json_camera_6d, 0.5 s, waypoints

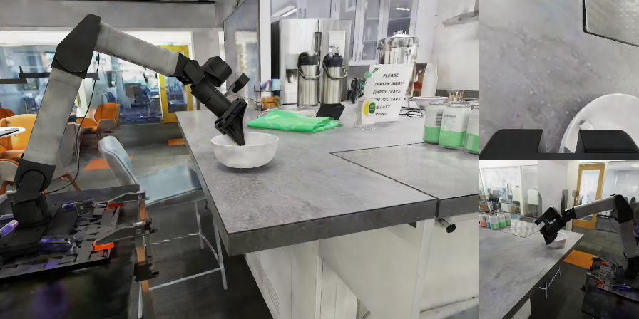R 1 -45 825, 74 64 22, 30 -1 -95, 5. Camera 215, -4 -96 -27
{"arm": {"position": [0.001, -0.045, 0.825], "rotation": [0.604, -0.771, 0.201, 0.299, -0.015, -0.954], "gripper": 0.005}}

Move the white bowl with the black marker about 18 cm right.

{"arm": {"position": [0.001, -0.073, 0.811], "rotation": [0.609, -0.766, 0.204, 0.296, -0.019, -0.955], "gripper": 0.000}}
